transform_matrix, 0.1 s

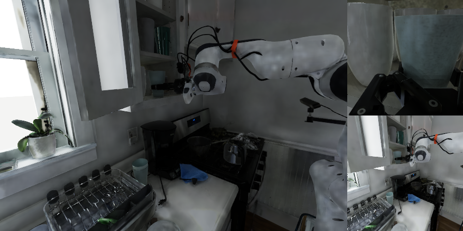R 704 184 567, 89 45 1, 45 -89 0, 70. Camera 90 616 582, 73 -65 -23, -67 -74 -3
matrix: -0.007 0.448 0.894 0.704 -0.003 -0.894 0.448 0.184 1.000 0.001 0.007 0.567; gripper: 0.070

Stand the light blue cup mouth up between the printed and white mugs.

matrix: -0.006 0.448 0.894 0.704 -0.002 -0.894 0.448 0.184 1.000 0.001 0.007 0.567; gripper: 0.036
